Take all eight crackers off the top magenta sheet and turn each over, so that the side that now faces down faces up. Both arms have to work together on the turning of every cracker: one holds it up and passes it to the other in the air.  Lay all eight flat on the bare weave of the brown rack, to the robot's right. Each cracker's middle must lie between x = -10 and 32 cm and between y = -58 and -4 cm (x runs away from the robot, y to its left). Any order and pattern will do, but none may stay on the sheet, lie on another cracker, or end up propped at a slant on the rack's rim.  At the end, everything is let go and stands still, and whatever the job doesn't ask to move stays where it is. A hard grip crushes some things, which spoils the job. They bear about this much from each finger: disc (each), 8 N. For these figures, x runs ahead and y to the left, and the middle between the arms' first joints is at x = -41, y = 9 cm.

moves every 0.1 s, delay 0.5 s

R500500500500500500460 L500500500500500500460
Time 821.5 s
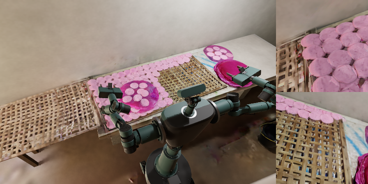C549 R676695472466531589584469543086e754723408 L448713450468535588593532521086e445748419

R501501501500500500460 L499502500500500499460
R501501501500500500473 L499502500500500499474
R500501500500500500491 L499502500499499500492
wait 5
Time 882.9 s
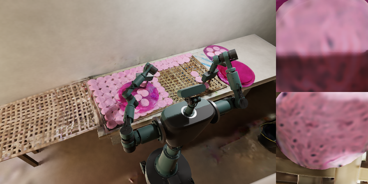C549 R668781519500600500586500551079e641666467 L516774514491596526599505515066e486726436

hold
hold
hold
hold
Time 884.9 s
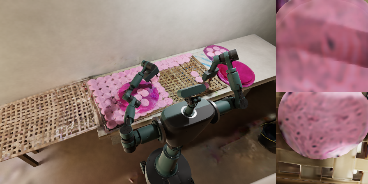C549 R668778520500600500586500551079e640665465 L545761516542586529569449552066e486731435

L514453502485491472500e501504499
L508458503487493476500e501503499
L504465502489494481500e500504499
L502474501492496486500e500504499
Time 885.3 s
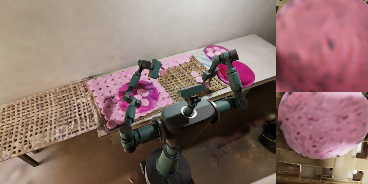C549 R668778520500600500586500551079e640665465 L562741517574561530520438576066e486733435

L501486501496498492500e500502500
L500496501499499497500e500501500
hold
hold
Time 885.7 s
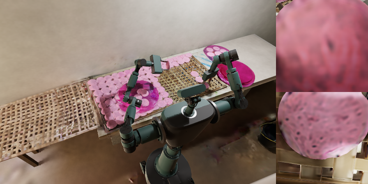C549 R668778520500600500586500551079e640665465 L567720518589532532484457589066e486735434

hold
hold
R490501501499500503500e502500502
R462505502497500512500e506501506
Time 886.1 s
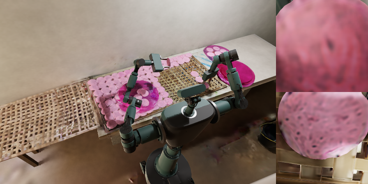C549 R668778520500600500586500551079e641665465 L568716518591527532480461590066e487735434

R428505502495500523500e512502511
R400496501493500533500e517503514
R381477501491500540500e522504517
R377451501490500545500e526505518
R387423503491499549500e527505518
R408403506492499548500e528507517
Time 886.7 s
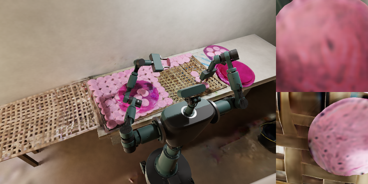C549 R656779520487599497585513551079e643665467 L568716518591527532480461590066e487735434

R435395509493499545500e527507515
R462399510495498540500e524507513
R484420510497499530500e519506509
R495452506499499517500e511503505
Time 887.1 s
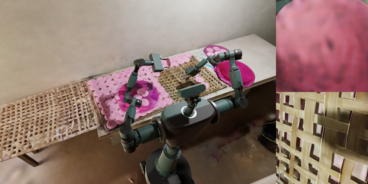C549 R606763521431571485559566546079e652667474 L568716518591527532480461590066e487735434

R500483503500500506500e504501502
R500497500
hold
hold
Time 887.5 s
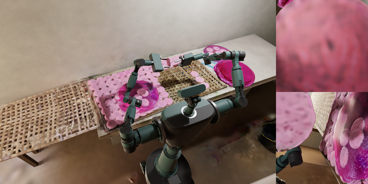C549 R581720525403515479506592540079e662669480 L568716518591527532480461590066e487736434

hold
R484502492e491498497
R456508475e476494491
R452510469500499499500e473494490
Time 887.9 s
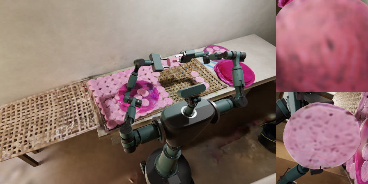C549 R581712526402505479496592539079e664670481 L568716518591527532480461590066e487736434

R476505483e486497495
R496501497
hold
hold
hold
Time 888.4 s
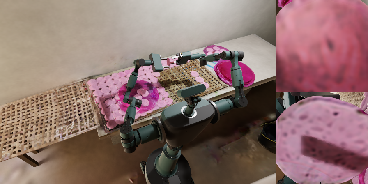C549 R570714520402504479496592538079e660669479 L568716518591527532480461590066e487736434

R500500500500500500495
R500500500500500500495
R500500500500500500495
R500500500500500500495
R500500500500500500495
R500500500500500500495
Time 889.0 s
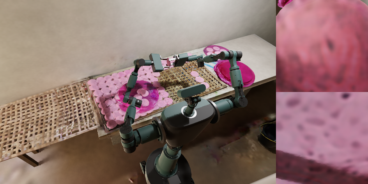C549 R566715517403505478496592538076e657668478 L568716518591527532480461590066e487736434

R500500500500500500495
R500500500500500500495
hold
hold
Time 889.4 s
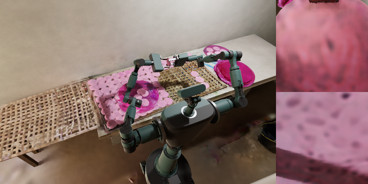C549 R566715517403505478496592538071e657668478 L568716518591527532480461590066e487736434

hold
hold
hold
hold
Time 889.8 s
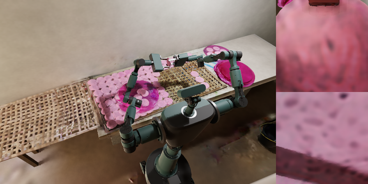C549 R566715517403505478496592538066e657668478 L568716518591526532480461590066e487736434

hold
L500500500500500500517
L500499500500500500517
L500500500500500500507
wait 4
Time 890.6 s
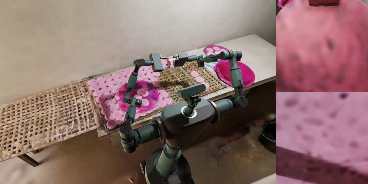C549 R566715517403505478496592538066e657668478 L568716518591526532480461590079e487736434

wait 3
R514499503e508500501
R539498509e522499503
R544498510e524499503
R522498506e513500501
R504499501
hold
hold
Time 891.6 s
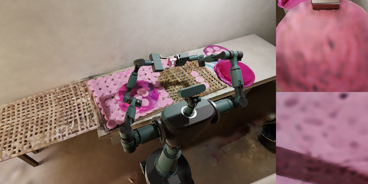C549 R571715518402505478497592539066e659668478 L568716518591526532480461590083e487736434

hold
R501513503500500495500e496502502
R506547509500499482500e486507505
R518585516501498466500e474514508
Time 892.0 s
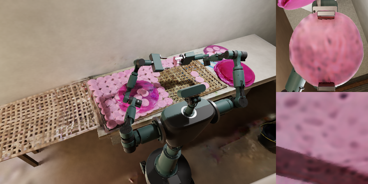C549 R580714521402505479497592539066e663668479 L568716518591526532480461590083e487736434

R537610524503498452500e466520509
R559614532505499444500e461525508
R577600540509500442500e460528506
R584574547513500445500e462529504
R575543549516498452500e467527502
R558519542514498463500e476521500
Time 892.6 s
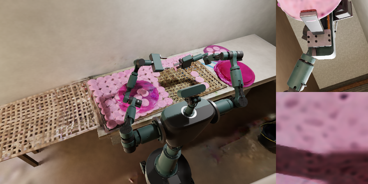C549 R588747527416550477538583540066e655673481 L568716518591526532480461590083e487736434

R532505527509499479500e486513500
R510501510504499492500e495504499
R502501501
R500500500
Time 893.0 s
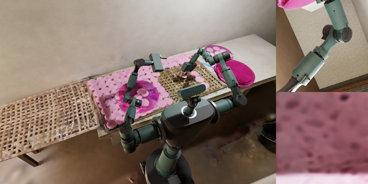C549 R618778544472595489583530548066e641683483 L568716518591526532480461590083e487736434

hold
hold
R500508500e500504502
R500522500e498510505
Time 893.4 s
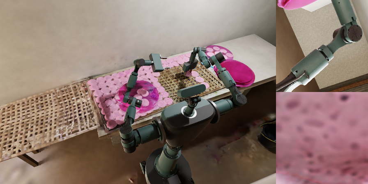C549 R630782553500600500586500551066e635688483 L568716518591526532480461590083e487736434

R500525500e497512505
R500513499e498507503
R500503500
R500500500
hold
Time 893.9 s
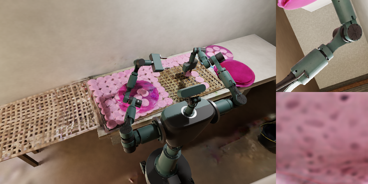C549 R630786554500600501586500551066e635689484 L568716518591526532480461590083e487736434

hold
L499501497501501502500e498498500
L495505490505504508500e493499500
L490512481511507515500e485500500
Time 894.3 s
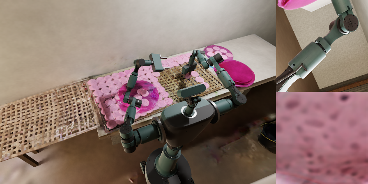C549 R630789553500600500586500551066e634691485 L568716518591526532480461590083e486735434

L486520472515510521500e478502499
L481532464517513527500e473502498
L475541457519516532500e469501496
L469551452518519535500e468500495
L461557449515522537500e467500493
L453561447512523538500e468499492
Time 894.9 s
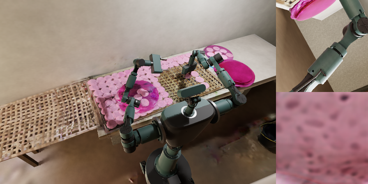C549 R630789553500600500586500551066e634691485 L564721510587540528498446584083e480735434

L449557447509523535500e469499491
L447553450506523533500e471499490
L449544455504521529500e475499490
L455534461501518524500e480500491
